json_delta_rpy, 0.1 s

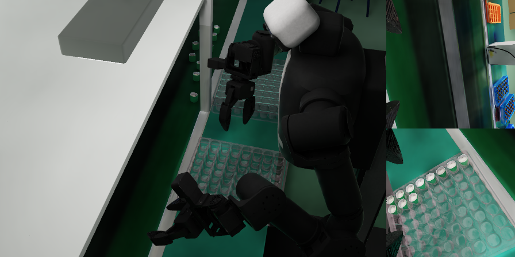R 227 -71 228, 0 34 -94, -50 -81 -30, 92. L 371 334 226, 78 -22 -59, -27 -96 1, 92. Camera 93 1069 1271, 17 -72 -67, -97 -23 0

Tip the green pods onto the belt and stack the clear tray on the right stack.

{"right": {"position": {"x": -0.1, "y": -0.4, "z": -0.3}}}
